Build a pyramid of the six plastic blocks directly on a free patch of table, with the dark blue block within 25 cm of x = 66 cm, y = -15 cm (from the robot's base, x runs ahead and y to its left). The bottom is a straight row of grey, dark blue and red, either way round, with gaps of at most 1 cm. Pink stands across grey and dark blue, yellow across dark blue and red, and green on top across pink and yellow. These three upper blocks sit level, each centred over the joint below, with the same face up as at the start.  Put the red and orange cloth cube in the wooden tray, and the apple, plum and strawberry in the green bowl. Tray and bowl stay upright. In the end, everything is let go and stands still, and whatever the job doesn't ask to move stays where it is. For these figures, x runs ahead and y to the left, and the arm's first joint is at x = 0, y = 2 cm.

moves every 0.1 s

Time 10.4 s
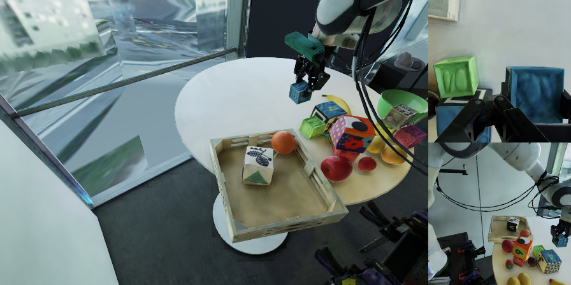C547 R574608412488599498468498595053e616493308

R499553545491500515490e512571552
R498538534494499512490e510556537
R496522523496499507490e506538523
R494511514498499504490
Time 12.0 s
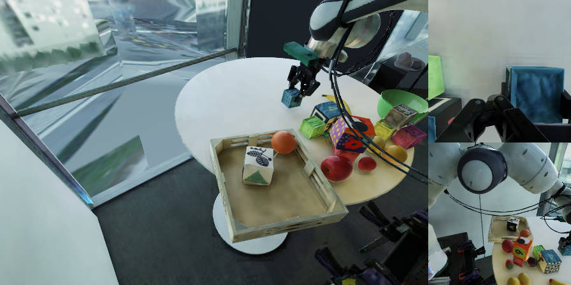C547 R573620423476597492468500595053e619510320

R501500498
R501500498
R501500498
R501500498
R501500498
R502509498
R502519498
R502522499
R501523502
R501517504
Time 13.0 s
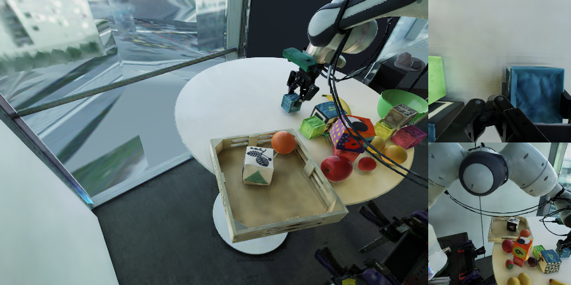C547 R574624421476597489468503595053e619512320

R501511506
R500505507
R500503507
R500503507
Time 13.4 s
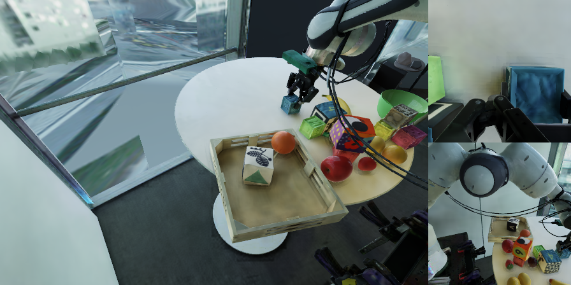C547 R574626421476597489468502595052e619512321

R500503507
R500504506502500500535
R501504504501500500535
R501503503501500500535
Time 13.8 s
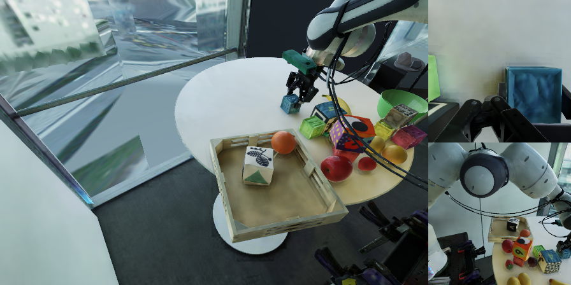C547 R574626422476597491468501595063e619513321

R500502502500500500529
R500479501500500500520
R500455501500500499512
R503443495502500492500
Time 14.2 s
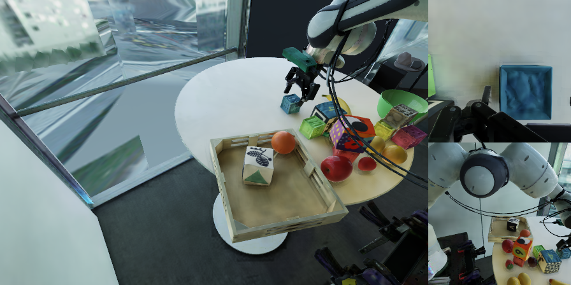C547 R574622424476597493468499595087e618511320

R505438487503500485500
R510439473504501479500
R513443460505502475500
R512460461503503481500
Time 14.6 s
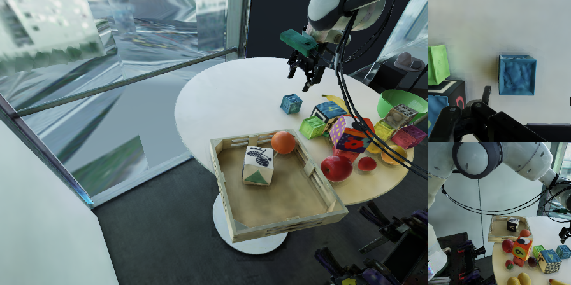C547 R574606423492600500466498594087e615502314

R512475467500503487500
R514488476499503493500
R516496483498504495500
R514498487498504496500
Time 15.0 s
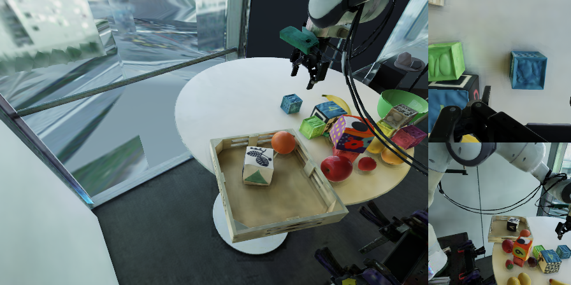C547 R575603418498600500466499594087e613496310

R510497488499503497500
R505494490499502498500
R502493492
R500494495
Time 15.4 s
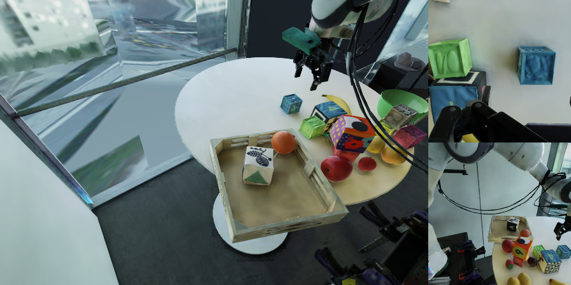C547 R577602416500600499468500595087e613494308

R500497497
hold
R500502501
R500503502
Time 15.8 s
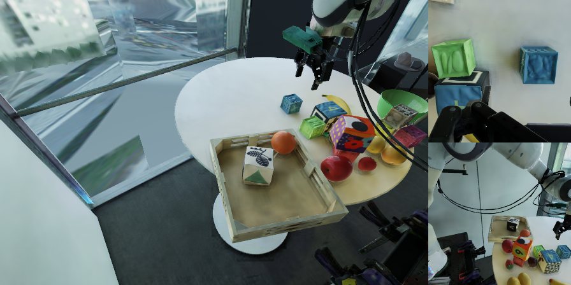C547 R577601415500600499468501595087e613493307

R499502503
R499502503
R499502503
R499502503
R499502503
R499502503
R499500501500501500500e500500500
R502496495500503500500e501494495
R505491485501507500500e504484487
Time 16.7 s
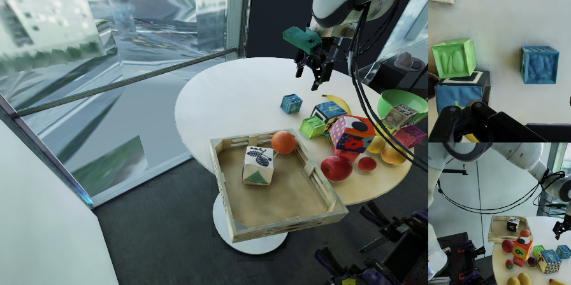C547 R578601415500600499470501595087e613492307

R510485472501512500500e507472476
R515478457501516500500e511460463
R521473443501519500500e515450450
R525472431501522500500e518445439
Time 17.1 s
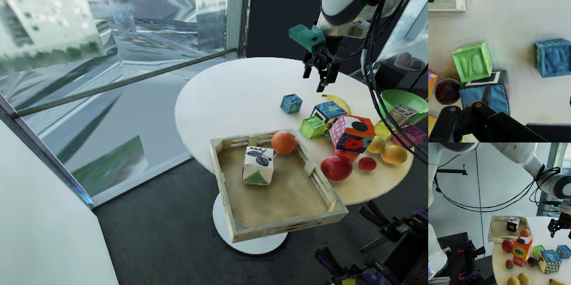C547 R581598406501600498485502599087e615486301

R529474421502523501500e521444430
R531478414502524501500e522447423
R532483410502525502500e523452420
R531488410503524502500e523458420
